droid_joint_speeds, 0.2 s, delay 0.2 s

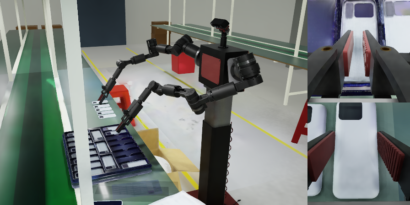R joints -120 23 114 -80 88 43 1, 644 -694 20, 57 1 -82, 0 -100 -1, 54. L joints 16 105 -29 -41 -20 73 -81, 645 -19 57, 64 -1 -77, -1 -100 0, 13. Camera 1025 1675 871, -32 -88 -34, -94 34 0

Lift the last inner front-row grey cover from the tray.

[0.01, 0.00, -0.01, 0.01, 0.02, 0.00, -0.05, 0.22, -0.04, -0.08, 0.22, -0.08, -0.14, -0.04, -0.07, 0.58]
